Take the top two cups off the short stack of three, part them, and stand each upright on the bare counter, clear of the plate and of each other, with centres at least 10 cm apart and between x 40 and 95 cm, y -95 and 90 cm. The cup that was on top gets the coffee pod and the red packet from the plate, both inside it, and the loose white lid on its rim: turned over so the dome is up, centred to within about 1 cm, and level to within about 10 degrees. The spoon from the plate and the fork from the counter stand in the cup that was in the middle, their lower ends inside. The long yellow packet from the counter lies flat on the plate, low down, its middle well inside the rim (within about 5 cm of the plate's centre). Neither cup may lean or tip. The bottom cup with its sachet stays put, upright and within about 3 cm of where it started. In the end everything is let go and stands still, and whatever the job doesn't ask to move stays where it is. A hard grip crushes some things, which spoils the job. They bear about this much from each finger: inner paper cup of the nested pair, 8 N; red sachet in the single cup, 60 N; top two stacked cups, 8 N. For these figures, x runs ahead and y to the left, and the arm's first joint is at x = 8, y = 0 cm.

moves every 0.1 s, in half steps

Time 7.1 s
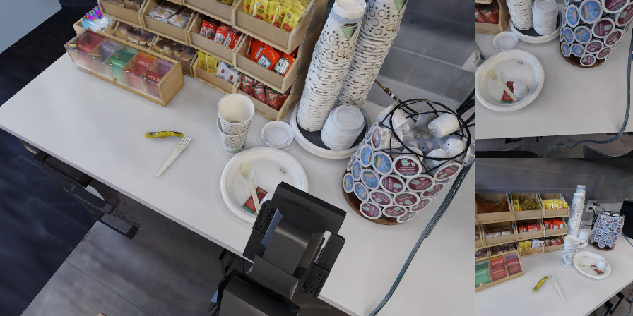C557 R519640291538569561586498449075

R493498517503496499476
R484498535503494499476
R473496562506490499489
R464496582507486500510
R471504582504490501500
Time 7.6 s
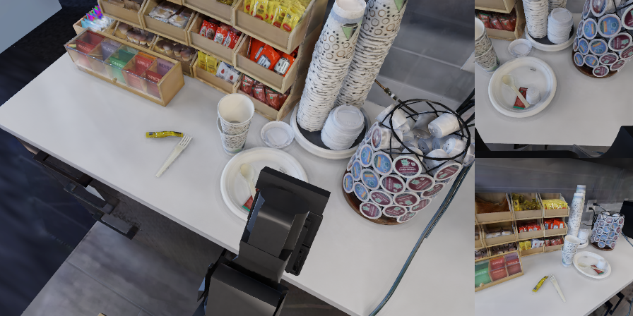C557 R514637299534566567590499456050

R473510583504492501500
R472510585504492501500
R469506590506490499500
R477506574506494499500
R477506574506494499500
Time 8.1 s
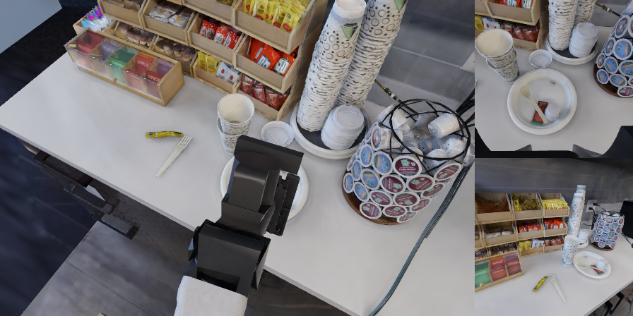C557 R508636313528563572593500464050

R475508577504492501500
R469508590504490501500
R476512568503492499500
R475516565502492501500
R475514565502492501500
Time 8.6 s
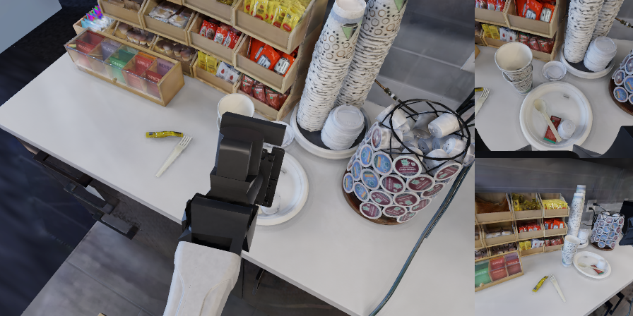C557 R503635326524560577596500470050

R468510584504490501500
R459514593504486501500
R462518583503488499500
R463520584503488499500
R463518584503486499500
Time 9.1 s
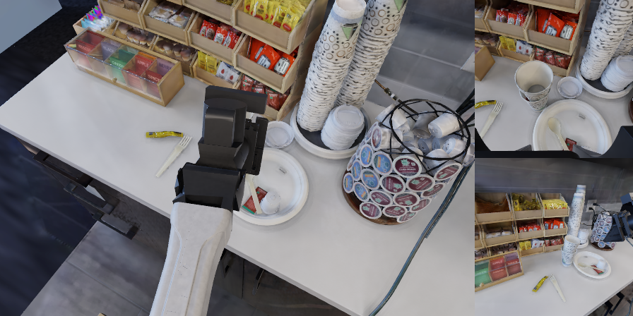C557 R497634341518555581598501478050

R459518590503484499500
R465522573500488500500
R462524571500486500500
R463526566498484499500
R464526568498484499500
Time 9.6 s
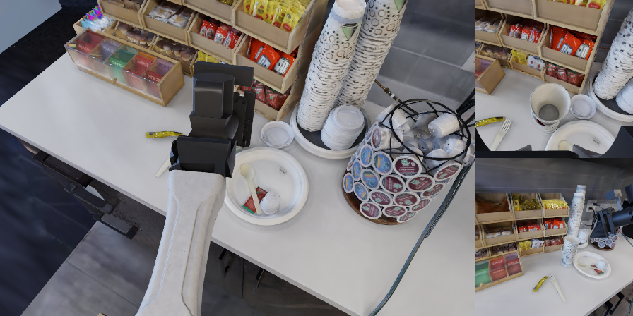C557 R492631355514550585599501483050

R462532561498484499500
R466538547496484499500
R469540539494486498500
R473536537494486498500
R475536534494488498500
